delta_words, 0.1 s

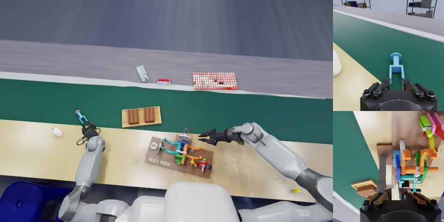R 204 1044 344, -68 72 17, -24 0 -97, 19. L -564 1227 511, -58 45 68, 76 0 65, 28. Camera 1256, 1 90 45, 100 -1 0

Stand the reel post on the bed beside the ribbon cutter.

R right 0 tipaway 0 open 1 L left 3 down 2 away 3 open 26
